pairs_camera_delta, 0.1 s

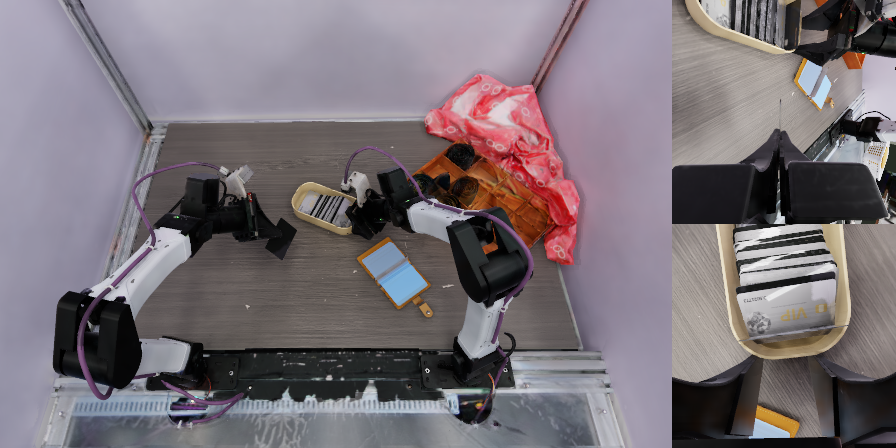R 61 -3 1072, -62 4 78, 51 -74 44, 49. L -137 16 932, 74 -8 67, 66 -14 -74, 1. Camera 966, -2 -49 -87

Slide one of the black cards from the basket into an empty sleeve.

R: position x=-33 y=-29 z=+5 rotation rx=+2.3 ry=+1.4 rz=+5.4 grip=+1 | L: position x=+0 y=+0 z=+0 grip=-1
